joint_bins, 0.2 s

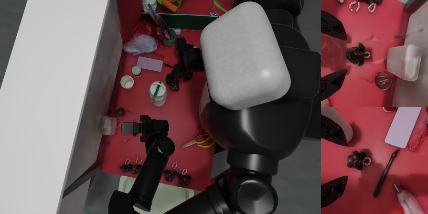R joints 39 0 7 -137 -92 17 -85, 179 -133 70, 9 15 -98, -92 -36 -14, 75. L joints 99 137 46 -129 126 -33 67, 318 147 73, 35 8 -93, 21 -98 0, 73. Camera 215 131 996, 3 -12 -99, -98 -18 0

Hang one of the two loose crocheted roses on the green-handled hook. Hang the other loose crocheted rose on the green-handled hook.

128 124 142 128 139 94 131 205 128 128 128 128 128 128 128 204
